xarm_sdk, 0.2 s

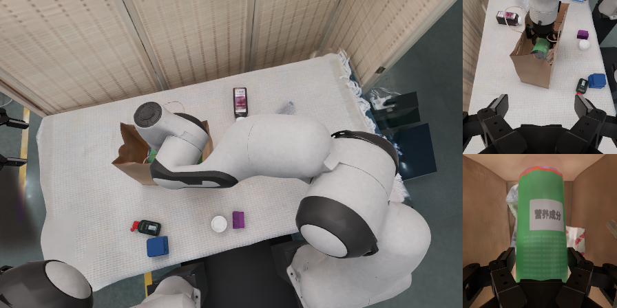R 457 142 149, 0 0 -100, -97 24 0, 66. L 462 444 441, 0 -57 -82, -100 0 0, 85. Camera 153 12 1008, 30 -7 -95, -21 -98 0
right.set_servo_cartesian([456.7, 142.5, 149.3, 179.9, -0.1, -104.0])
right.set_gripper_position(659)
left.set_servo_cartesian([462.5, 444.2, 441.4, 179.8, -34.9, -89.8])
left.set_gripper_position(850)

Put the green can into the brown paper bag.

right.set_servo_cartesian([456.3, 142.8, 151.1, 179.9, 0.0, -103.7])
right.set_gripper_position(662)
left.set_servo_cartesian([462.4, 444.0, 441.5, 179.8, -35.0, -89.9])
